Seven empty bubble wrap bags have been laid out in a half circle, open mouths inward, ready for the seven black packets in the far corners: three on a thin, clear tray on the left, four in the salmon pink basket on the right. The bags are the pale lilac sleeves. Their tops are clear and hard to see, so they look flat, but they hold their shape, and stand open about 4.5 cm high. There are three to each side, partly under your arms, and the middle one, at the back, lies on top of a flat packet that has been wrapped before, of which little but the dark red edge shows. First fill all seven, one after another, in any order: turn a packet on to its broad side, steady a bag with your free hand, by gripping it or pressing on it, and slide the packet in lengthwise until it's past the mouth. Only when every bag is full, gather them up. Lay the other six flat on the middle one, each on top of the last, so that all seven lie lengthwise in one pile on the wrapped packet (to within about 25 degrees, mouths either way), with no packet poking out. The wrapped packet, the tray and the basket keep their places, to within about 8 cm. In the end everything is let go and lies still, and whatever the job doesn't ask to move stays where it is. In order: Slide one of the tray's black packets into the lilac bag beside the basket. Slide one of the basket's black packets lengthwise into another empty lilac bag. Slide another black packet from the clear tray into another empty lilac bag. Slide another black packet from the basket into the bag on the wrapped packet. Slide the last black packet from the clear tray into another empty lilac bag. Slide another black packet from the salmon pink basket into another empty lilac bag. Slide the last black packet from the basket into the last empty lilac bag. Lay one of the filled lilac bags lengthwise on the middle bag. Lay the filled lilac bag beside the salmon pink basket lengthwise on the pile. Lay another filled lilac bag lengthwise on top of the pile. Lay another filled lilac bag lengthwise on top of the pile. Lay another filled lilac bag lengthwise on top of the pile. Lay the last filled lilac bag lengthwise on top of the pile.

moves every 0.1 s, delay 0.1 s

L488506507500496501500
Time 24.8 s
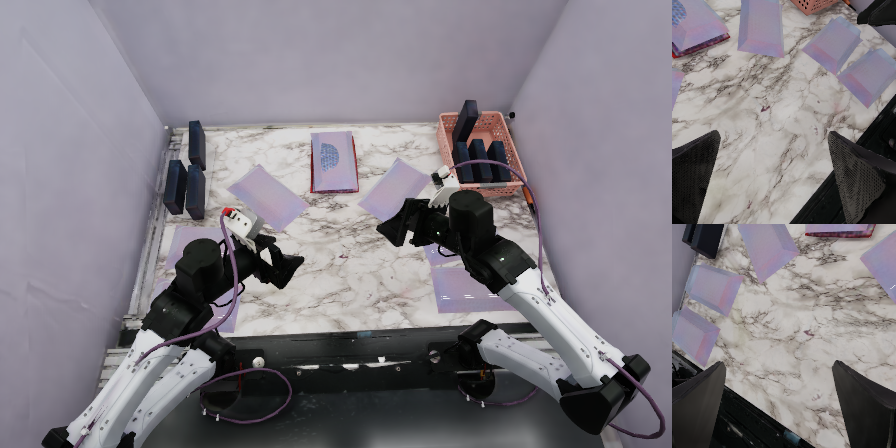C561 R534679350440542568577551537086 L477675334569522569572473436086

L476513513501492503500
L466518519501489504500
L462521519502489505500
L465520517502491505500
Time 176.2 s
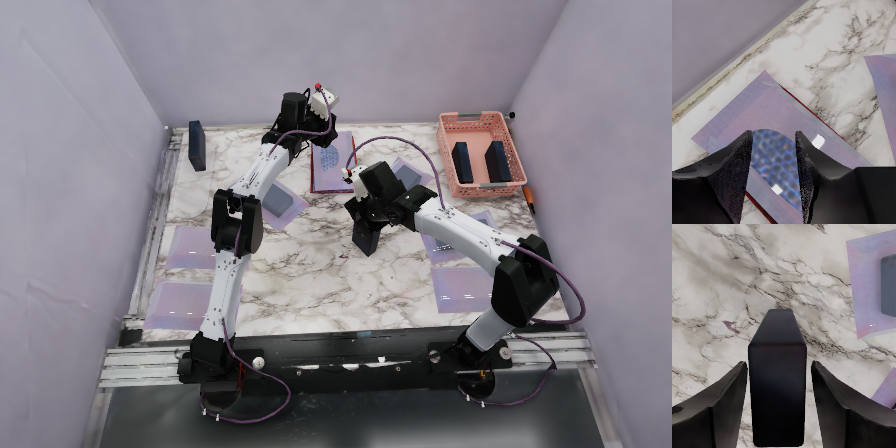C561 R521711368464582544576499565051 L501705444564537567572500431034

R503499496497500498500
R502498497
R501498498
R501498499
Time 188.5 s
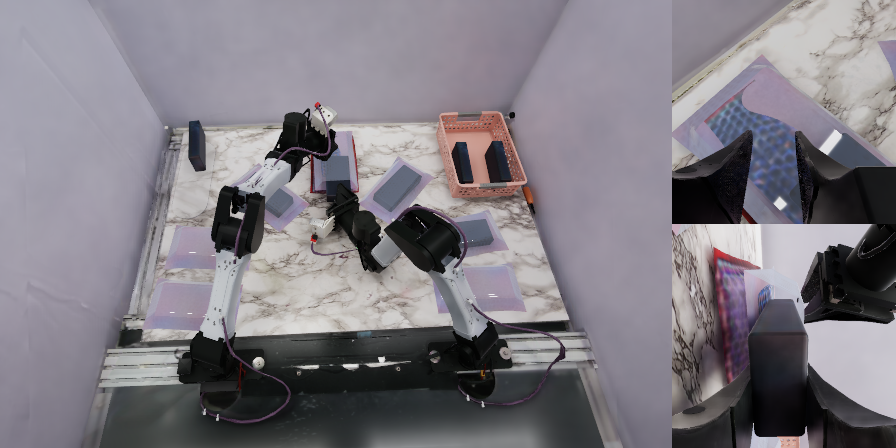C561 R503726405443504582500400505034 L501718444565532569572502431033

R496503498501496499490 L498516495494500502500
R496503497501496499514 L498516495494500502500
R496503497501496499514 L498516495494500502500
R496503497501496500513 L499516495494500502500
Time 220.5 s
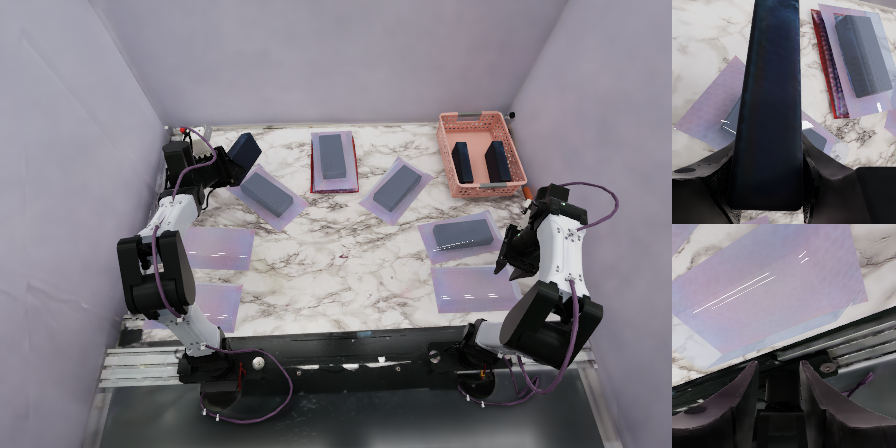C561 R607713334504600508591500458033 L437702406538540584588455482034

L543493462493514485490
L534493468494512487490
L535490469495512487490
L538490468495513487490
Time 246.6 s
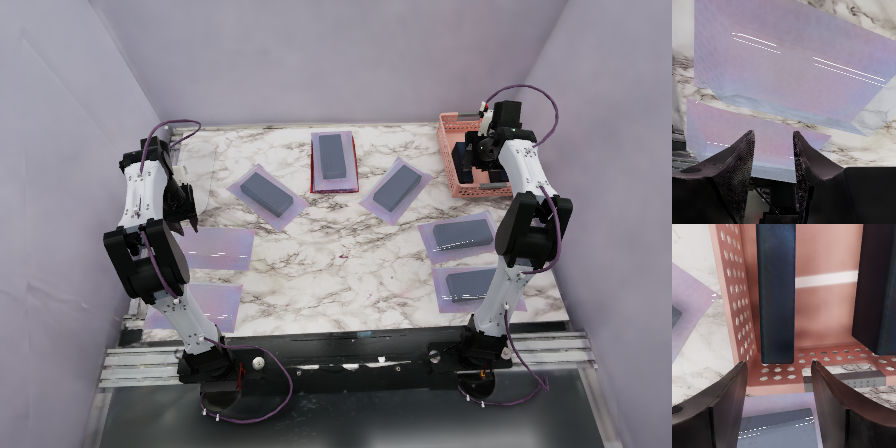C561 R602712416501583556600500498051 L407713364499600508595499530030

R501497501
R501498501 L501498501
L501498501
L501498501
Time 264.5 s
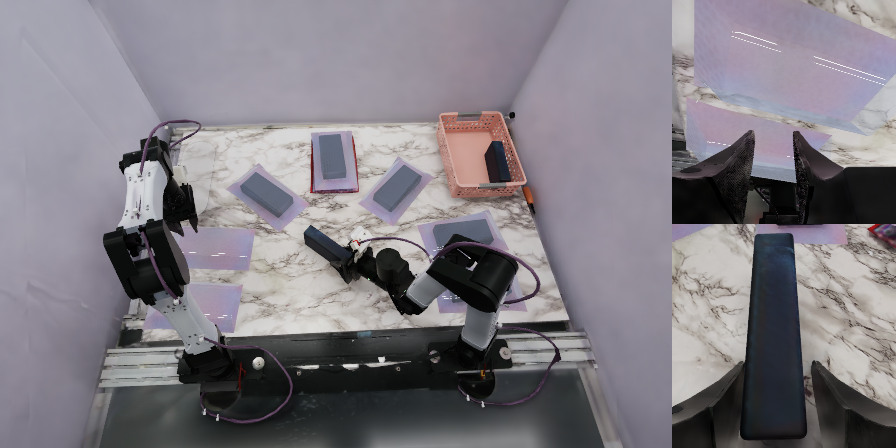C561 R504731355424522561562501578051 L407713364499600508595499530030

R500501497
hold
hold
hold
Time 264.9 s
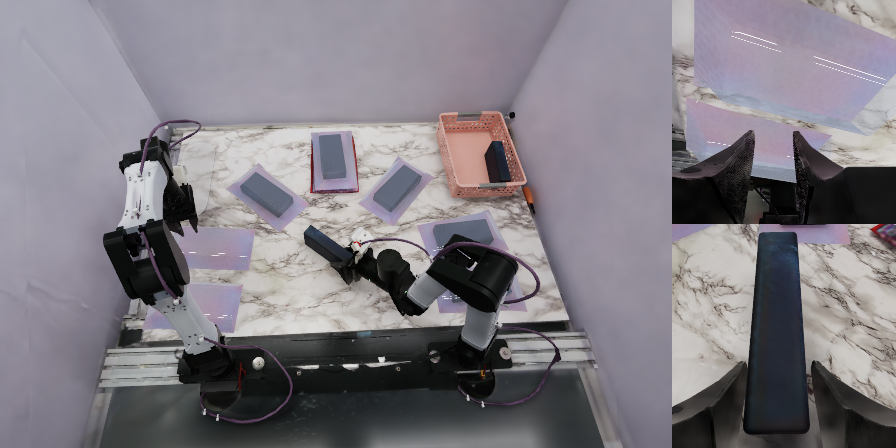C561 R504731354423522560561500579051 L407713364499600508595499530030

hold
hold
hold
hold
R500501500500500500460
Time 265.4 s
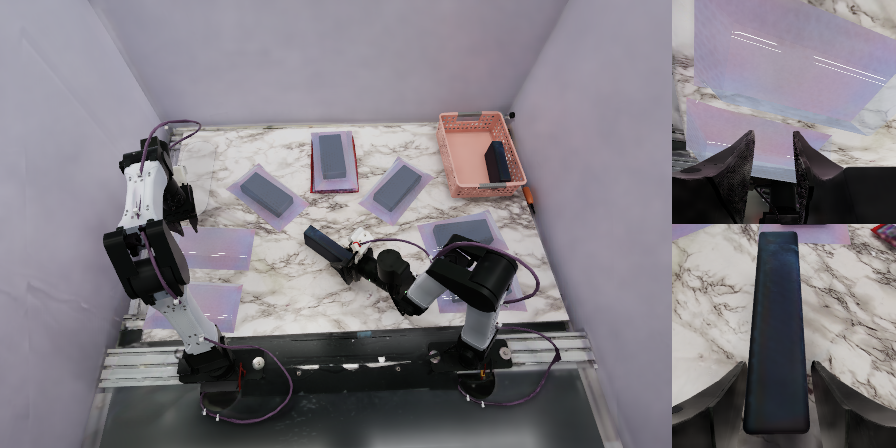C561 R504731354423522560561500579051 L407713364499600508595499530030

R500501500500501500460
R500501500500500500460
R500500500500501500468
R501501500500501500468
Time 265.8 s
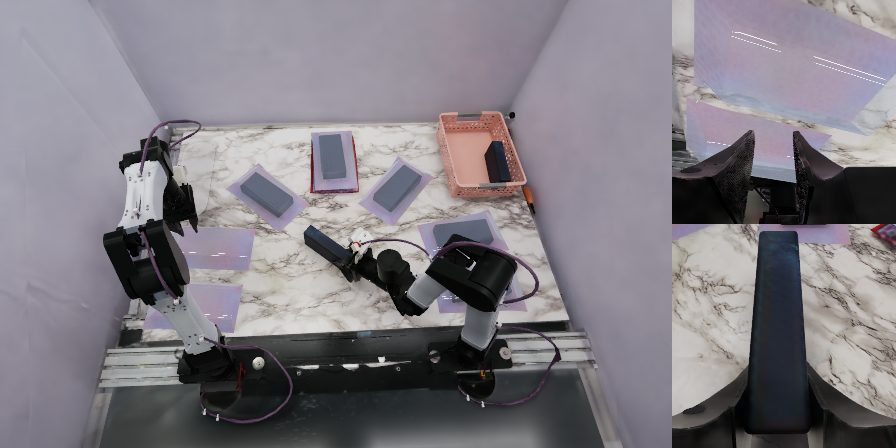C561 R504731354423522560561500579034 L407713364499600508595499530030

R500500500500501500468
R500486501501500499490
R500471501502499499490
R499456501503499498490
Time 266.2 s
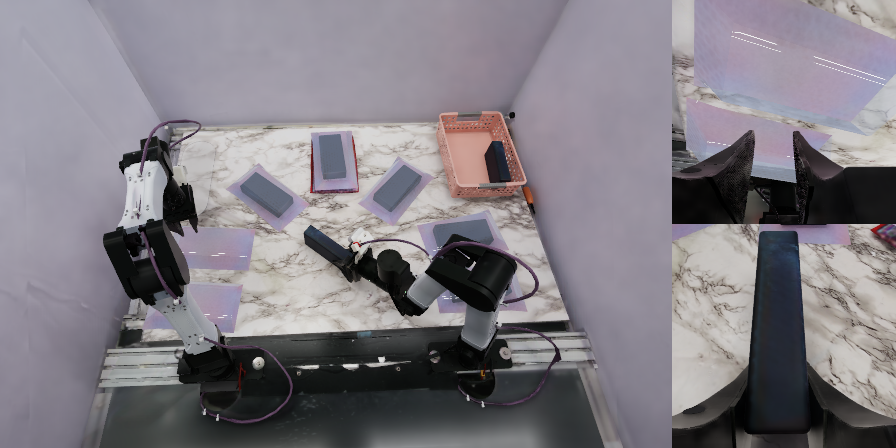C561 R504731354423522560561500579034 L407713364499600508595499530030

R498458502504499499490
R492462504510495497490
R487473506515492493490
R484479506519489489490
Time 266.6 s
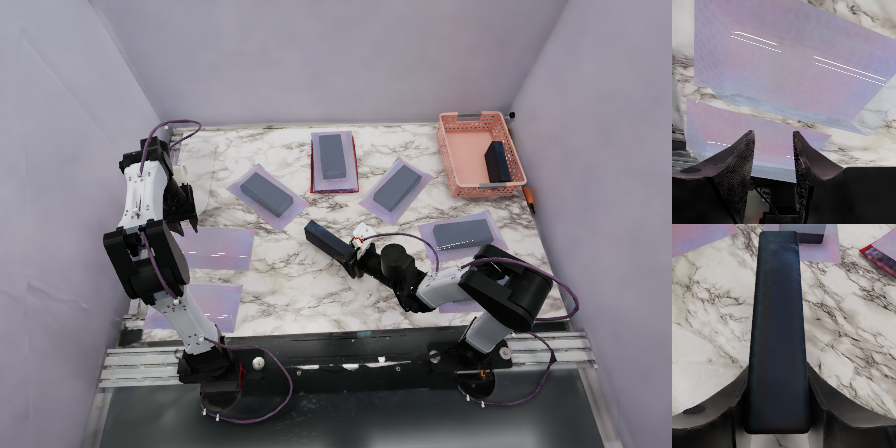C561 R505723354423523559560494580034 L407713364499600508595499530030

R481475506522486489490
R479471506525485490490
R478471506526484490490
R478472505526484490490
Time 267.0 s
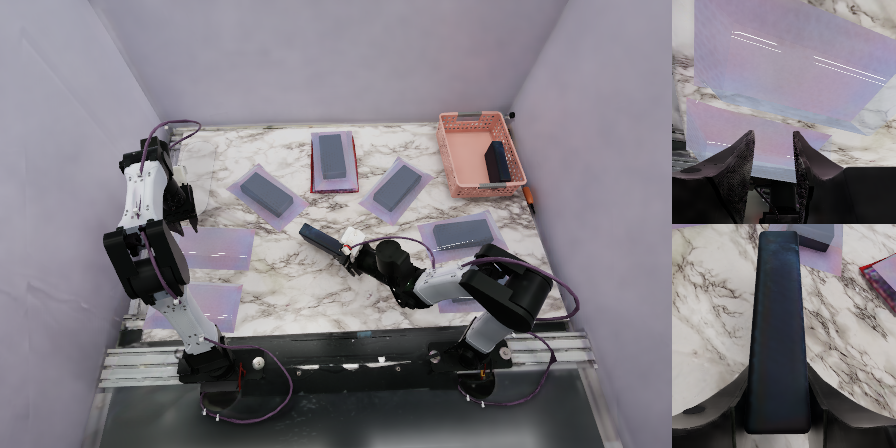C561 R503722355420525555549474583034 L407713364499600508595499530030

R478473505526483490490
R478474505526483490490
R478476505526483489490
R478477505525483489490
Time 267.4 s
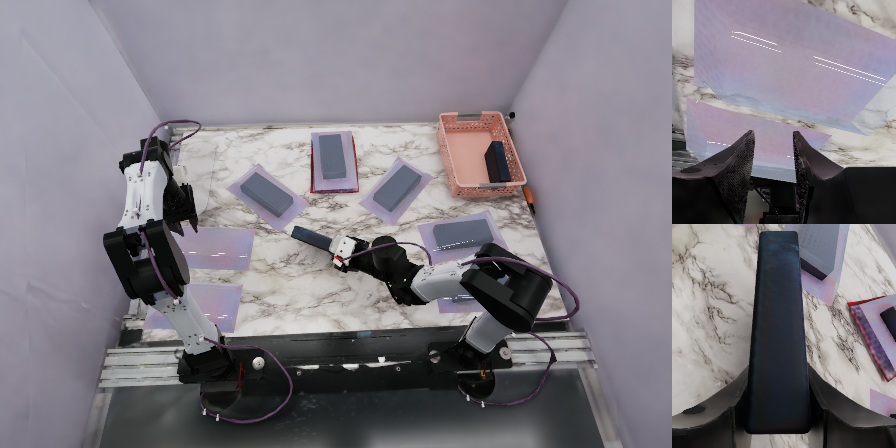C561 R499719356416525548532451581034 L407713364499600508595499530030

R479477505525483489490
R479477504525483489490
R479478504525483489490
R479478504525484489490
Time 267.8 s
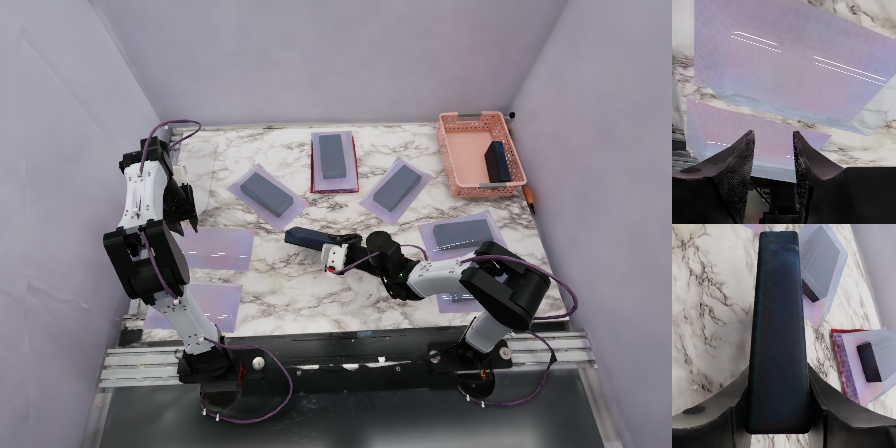C561 R496717356413527541513432572034 L407713364499600508595499530030

R479478504525484489490
R480478504525483489490
R479478503525483489490
R479479503525483488490
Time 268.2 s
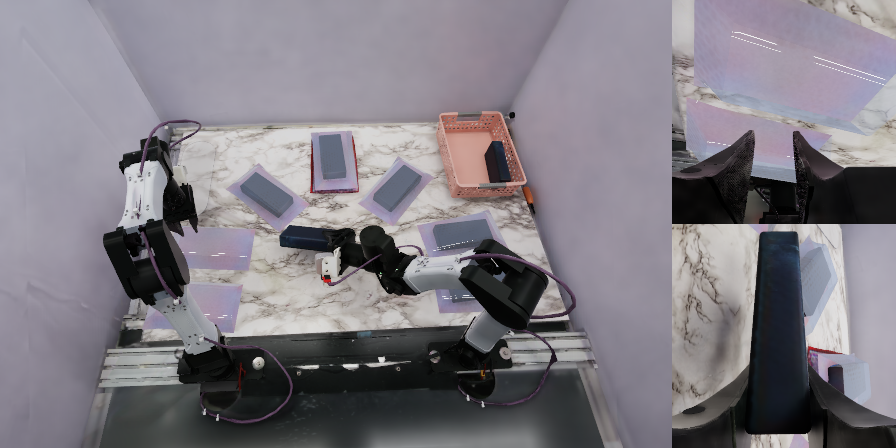C561 R493715358412531536494418557034 L407713364499600508595499530030

R480479503525483488490
R480479502525483488490 L500509499
R480479501524482488490 L500517499
R480480501524482488490 L500525498
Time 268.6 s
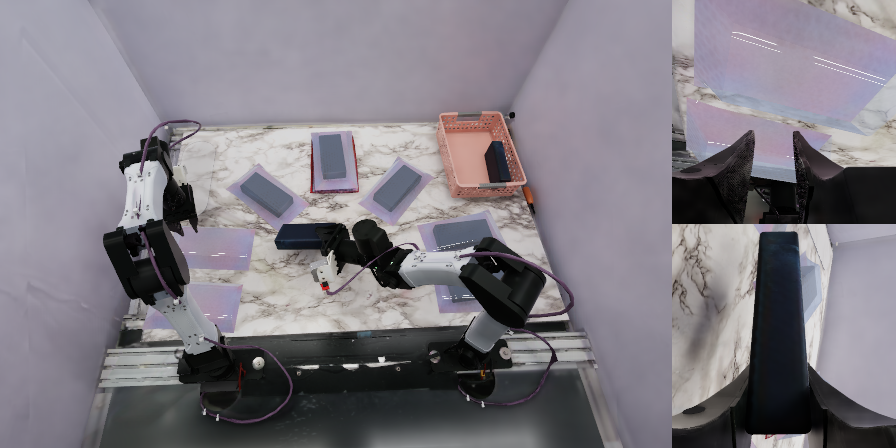C561 R489713359412537531476410537034 L407713364498600509595499530030

R480480501524482488490 L501532496
R478496501522484489490 L501533497
R476509500520485491490 L501531500
R478511499514488494490 L500524500
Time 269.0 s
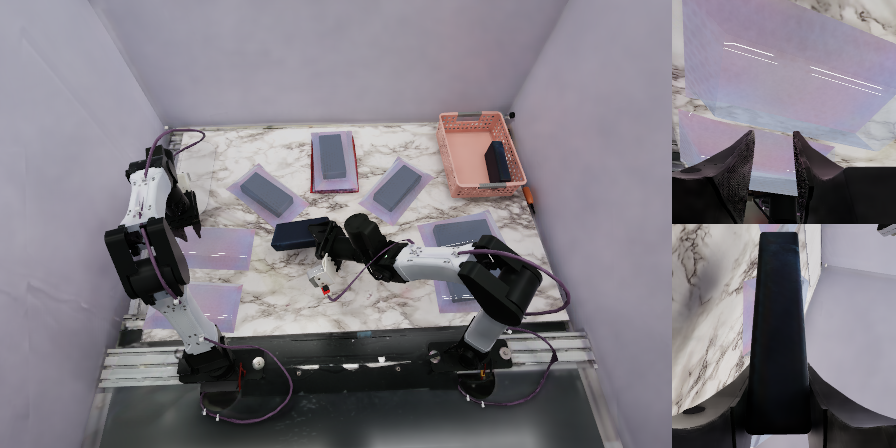C561 R485713360414543527460410514034 L407720364499600508595499530030

R478508500510492498490 L500521500
R475492503508495504490 L500519499
R473484505508496507490 L501519497
R474486505506498507490 L501519496
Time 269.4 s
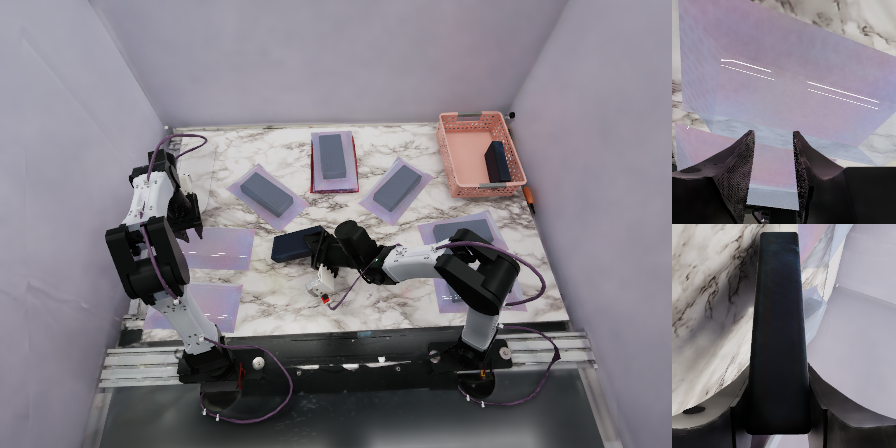C561 R482723358416549523451413506034 L407724365498599511596499530030

R478488505505499506490 L502518495497500499500
R482489505503500505490 L502517495497499499500
R484491505502500505490 L502516494497500499500
R485492505501500504490 L502516493497499499500
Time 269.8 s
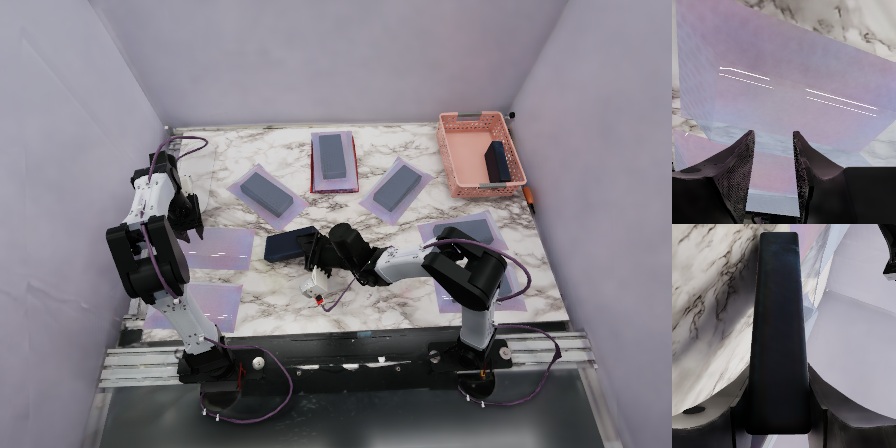C561 R478724359414546523453412502034 L407725365498599511596499530030

R485494504501500504490 L502516493496499499500
R486495503 L502516493496499499500
R488494502 L502515494497499499500
R491494502 L502513493497499499500
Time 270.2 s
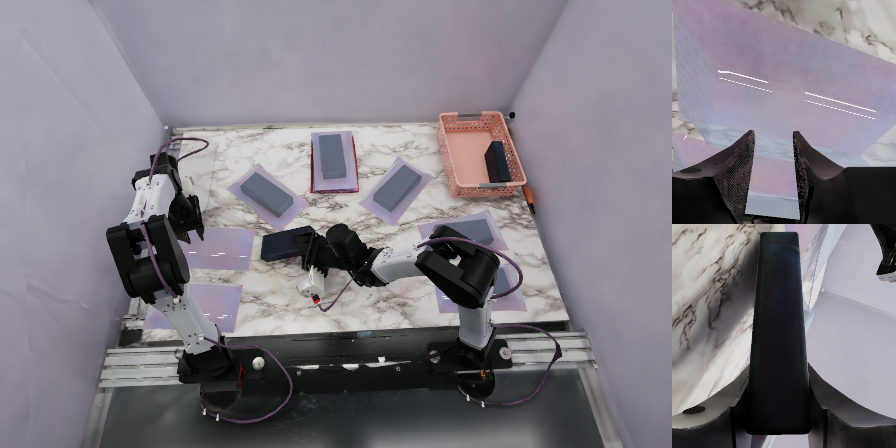C561 R475725359413544524455411500034 L407727365498599511596499530030

R492494502 L502512493497499499500
R493494502 L502511493497500499500
R493494502 L502511493497500499500
R493494502 L503510494497500499500
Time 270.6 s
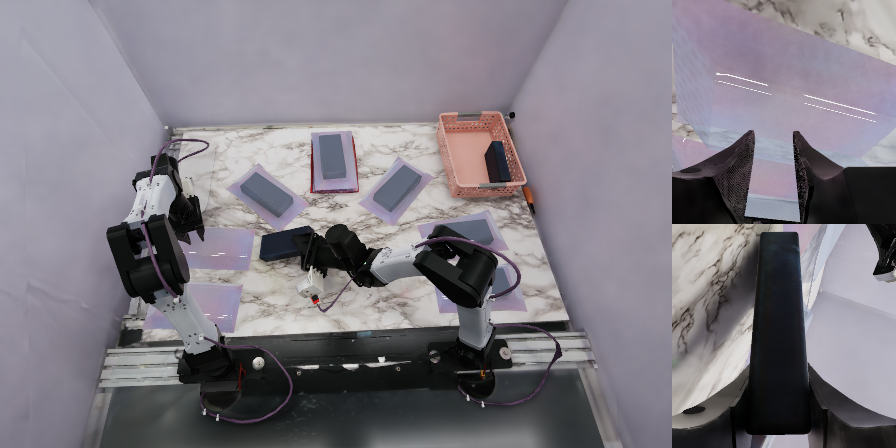C561 R475725359413544524455411500034 L407728365498599511596499530030

R494494502 L502509495497500499500
R496494501 L502508495497499499500
R498494501 L501508494497499499500
R499494501 L502508495497499499500
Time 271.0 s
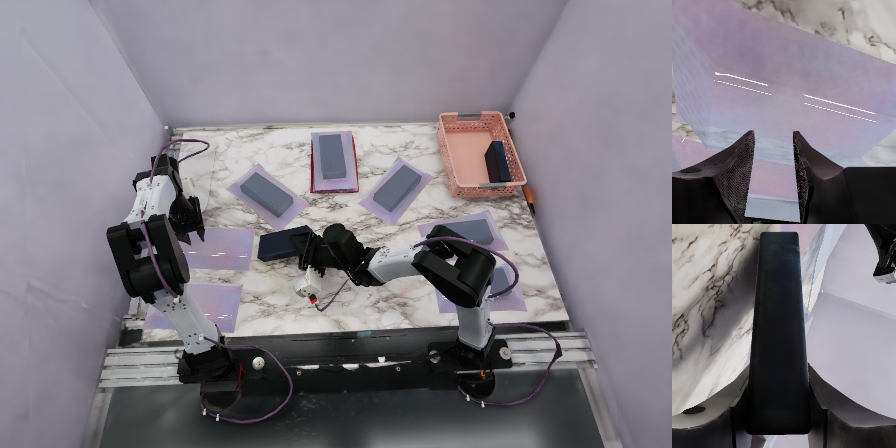C561 R474725359413544523455411501034 L407728365498599511596499530030

R499495501 L502508495497499499500
R499495501 L502508495497500499500
R499495501 L502508495497499499500
R499495501 L501508495
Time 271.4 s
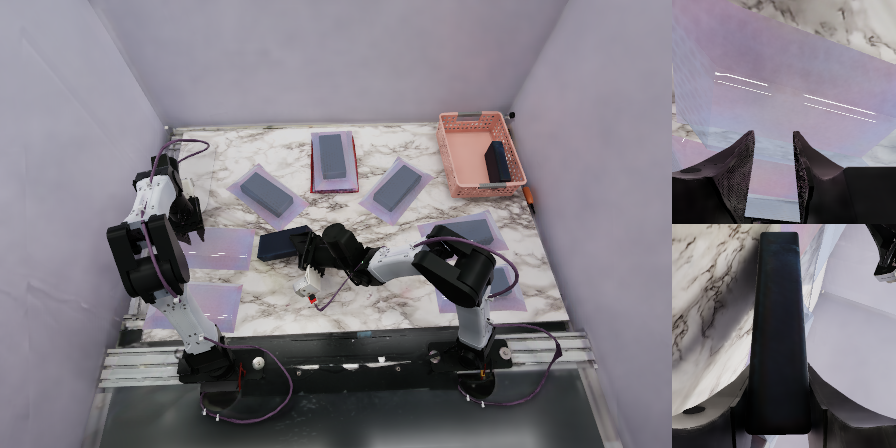C561 R474725360413544523455411502034 L407728365498599511595499530030

R499495501 L502508495
R499495501 L501508495497499499500
R500495501 L502508495497500499500
R500496500 L502508495497499499500
R500496500 L502508495
R500496500 L502508495
R500496500 L501508494497499499500
R500496500 L502508495497500499500
R500496500 L502508495497500499500
R500496500 L502508495
R500496500 L501508494497499499500
R495498502501501501490 L501508494497499499500
R489500503502502502490 L502508495497500499500
R485503503 L502508495
R482508502501501501490 L502508495
R483516501498501498490 L501508495497499499500
R487524500496501495490 L502508495
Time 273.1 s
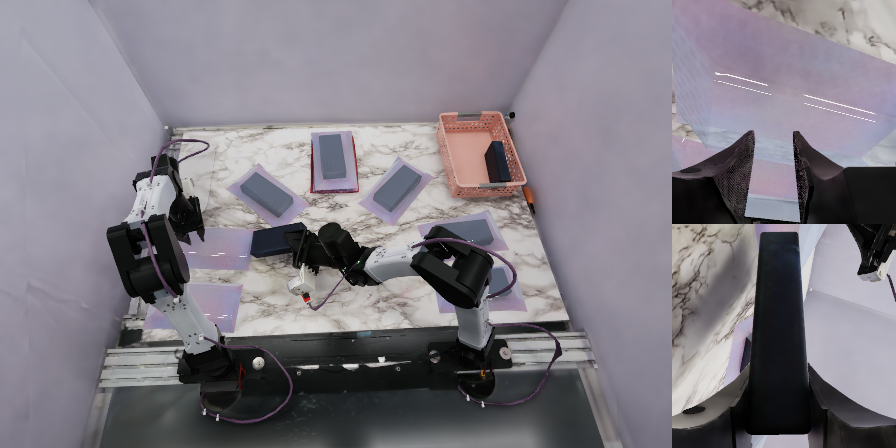C561 R469721360412540525458409499034 L407728365498599511595499530030

R487517501496501497490 L502508495
R485511502497501499490 L502509494497500499500
R485510499497500503490 L503509494497500498500
R485510495498498508490 L504509493496500498500
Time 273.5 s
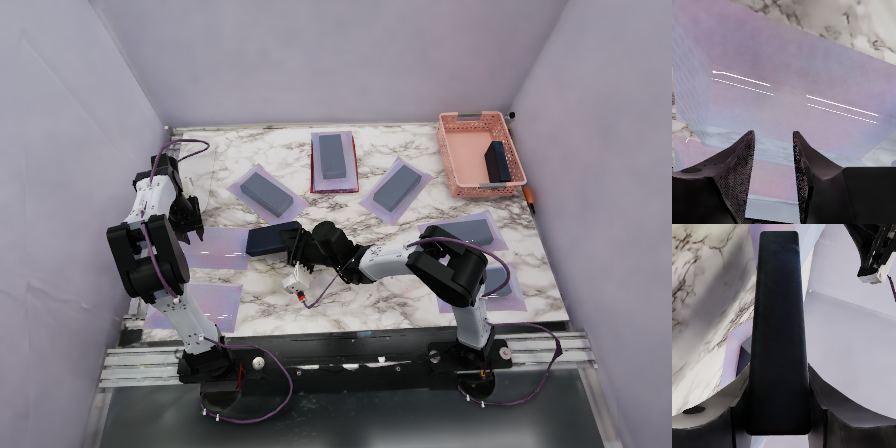C561 R467721361412540525459409500034 L406728365496599511595501530029

R486513495498498508490 L505509492496500497500
R486515495499498507490 L506509492496500497500
R487517495499498506490 L506509491496500496500
R488518494499498504490 L507509491496500496500
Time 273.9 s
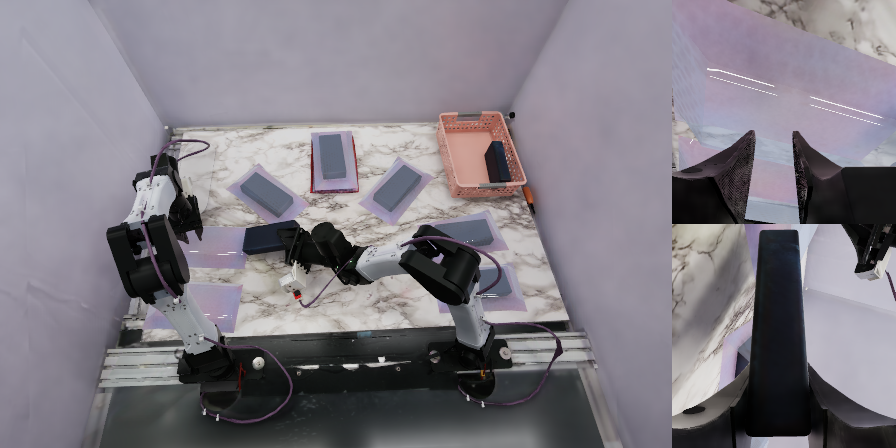C561 R465721362410535526463407500034 L405727366494599512595502530029

R488520495499498504490 L508509490495500495500
R489520494499498502490 L509509490495500495500
R490520493 L510509490495500494500
R491519493498498500490 L510510490495500494500
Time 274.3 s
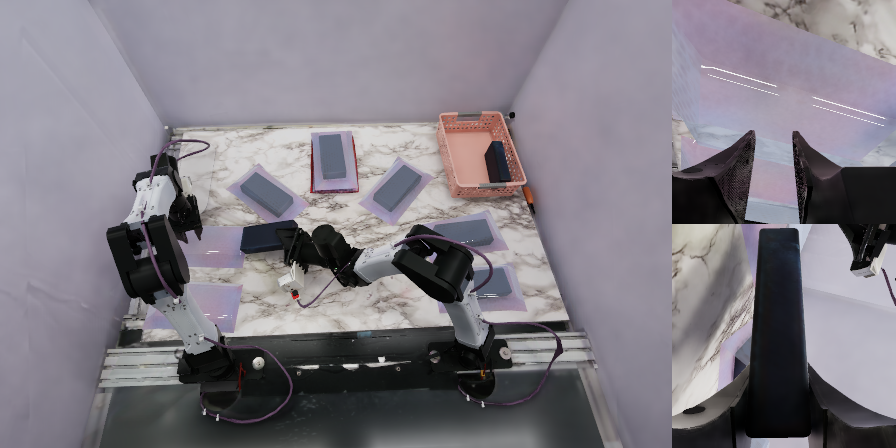C561 R464722363409531527468405499034 L404727366493599513595503530029

R492518492498498499490 L509509490495500494500
R492518492498498499490 L510509490495500494500
R492518492498498499490 L510509490495500494500
R493518492497498499490 L510509491495501494500
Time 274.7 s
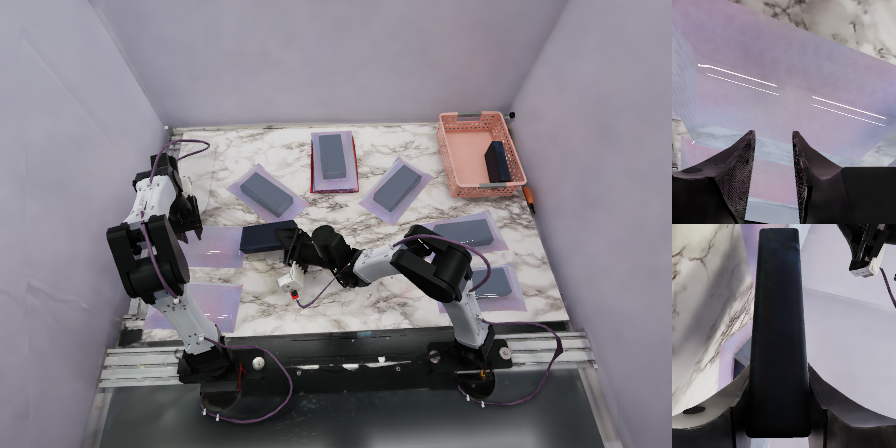C561 R463722363409530527468405499034 L404727366493599513595503530029

R493517493497498498490 L510509490495500494500
R494517492497498497490 L510509490495500494500
R494517492497498497490 L509509490495500495500
R503517492497498497490 L509509491495501495500
R512517491497497496490 L509509491495501495500
R520516490497497496490 L509509490495500495500
R528516489497497495490 L509509490495500495500
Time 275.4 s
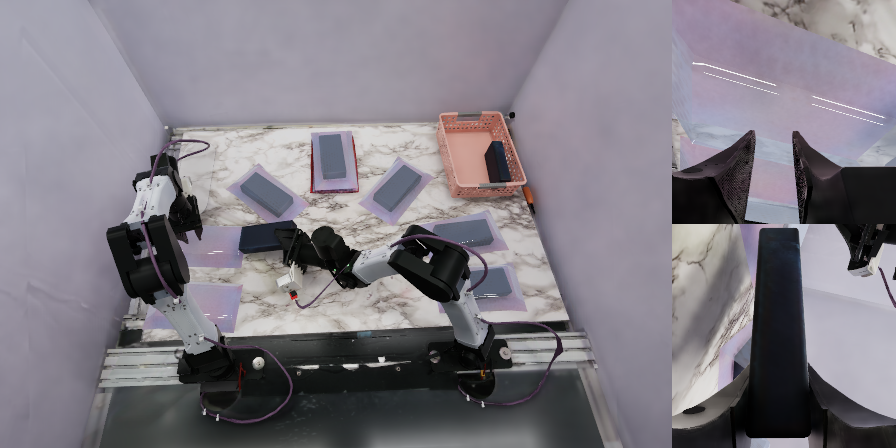C561 R463723362408529527469405499034 L405727366493599513595503530029

R533509491498498495490 L509509490495500495500
R532493496500499496490 L508509490495500495500
R526492500500499497490 L508509490495500495500
R522488501500499493490 L508509490495500495500
